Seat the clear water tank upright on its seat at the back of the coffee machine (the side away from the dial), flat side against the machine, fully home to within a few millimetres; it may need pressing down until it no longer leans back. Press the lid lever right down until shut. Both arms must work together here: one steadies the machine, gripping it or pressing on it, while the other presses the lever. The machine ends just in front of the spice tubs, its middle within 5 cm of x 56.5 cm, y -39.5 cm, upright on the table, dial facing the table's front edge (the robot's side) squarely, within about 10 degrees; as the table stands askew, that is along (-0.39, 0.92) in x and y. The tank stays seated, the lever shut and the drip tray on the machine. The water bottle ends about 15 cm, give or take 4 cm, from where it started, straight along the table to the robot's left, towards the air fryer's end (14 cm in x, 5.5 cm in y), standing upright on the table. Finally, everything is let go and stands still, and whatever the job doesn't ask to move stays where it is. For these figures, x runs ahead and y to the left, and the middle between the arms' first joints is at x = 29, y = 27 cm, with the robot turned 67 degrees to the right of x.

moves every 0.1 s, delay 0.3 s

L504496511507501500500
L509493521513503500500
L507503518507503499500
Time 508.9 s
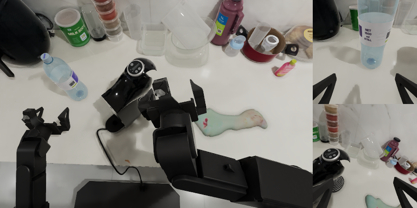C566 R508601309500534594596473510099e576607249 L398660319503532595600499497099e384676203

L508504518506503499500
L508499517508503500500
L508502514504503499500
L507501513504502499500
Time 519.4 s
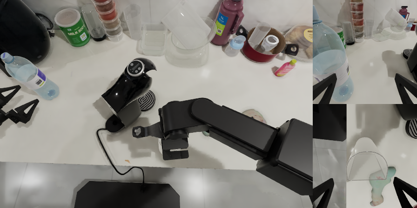C566 R509639284500600500491500600099e575568251 L381643327555521581583500444098e341654216

R500507504
R500509503
R500510502499499499500e494494506
R500509499e494494505
R502503499
R501512500
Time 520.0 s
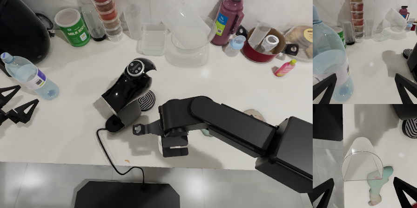C566 R509640286499600501491498600099e574568252 L381643327555521581583500444098e341654216

R500524501
R500529497
R499527494497501500500
R500528493497501500500
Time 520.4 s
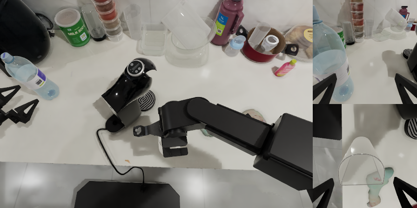C566 R509645287501600503489497599099e573567254 L381643327555521581583500444098e341654216

R500500500500500500500
R500500500500500500500
R499501500
hold
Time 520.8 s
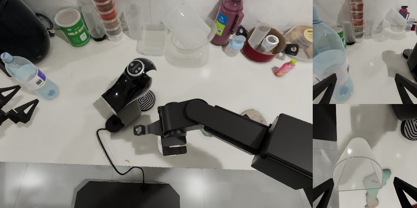C566 R509645289500600506489494599100e573568254 L381643327555521581583500444098e341654216

hold
hold
R500497499
R500492499
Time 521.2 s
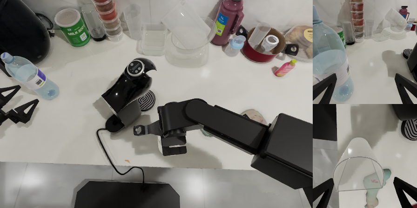C566 R509645289500600506489494599100e572568254 L381643327555521581583500444098e341654216

R500492496497500500500
R499492494496500501500
R499495497497501501500
R499497496497500500500e496491501
R500498498e496491501
R500498499
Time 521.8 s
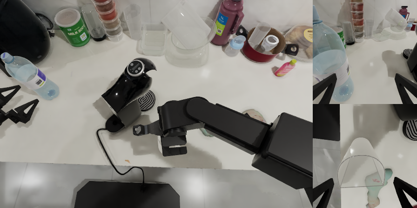C566 R508643287499600502489498599100e572567254 L381643327555521581583500444098e341654216

R499499498
R499499498
R499499498
hold
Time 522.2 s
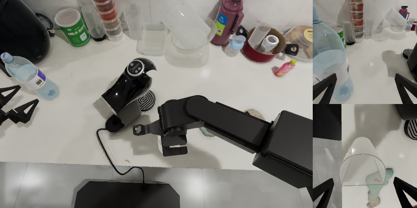C566 R509643287501600501489499599100e572565255 L381643327555521581583500444098e341654216

hold
hold
hold
R499505499
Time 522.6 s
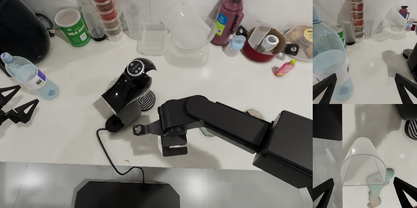C566 R509643287500600501489499599100e571565255 L381643327555521581583500444098e341654216

R499510499
R499514498
R500518497498500500500
R501522496
R502523498
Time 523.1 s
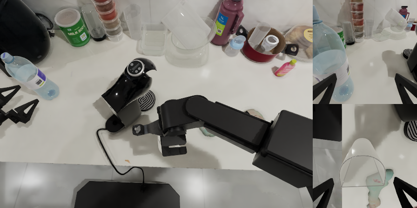C566 R508643288499600502489498599100e571566255 L381643327555521581583500444098e341654216

R502523498
R502522498
R502516498
R502510498
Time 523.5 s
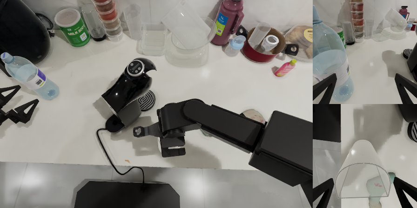C566 R508650287499600500489499599100e571568257 L381643327555521581583500444098e341654216

R501506499499500499460
R501506499499500499460
R501506499500500499460e502508500
R501506499499500499460e502508500
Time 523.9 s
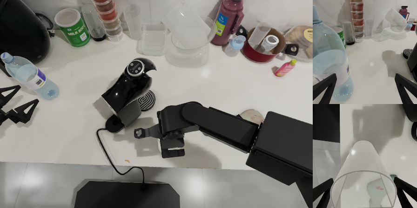C566 R508652287499600500489500599088e571570257 L381643327555521581583500444098e341654216

R501507498499500500460
R501494498
R502482498
R501475500
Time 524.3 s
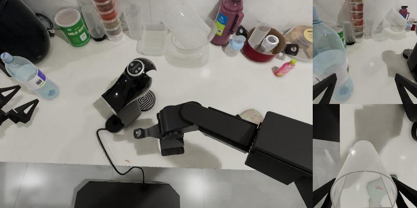C566 R508652287500600500488500599088e571570257 L381643327555521581583500444098e341654216

R501472505
R501483502
R501492502
R502497501
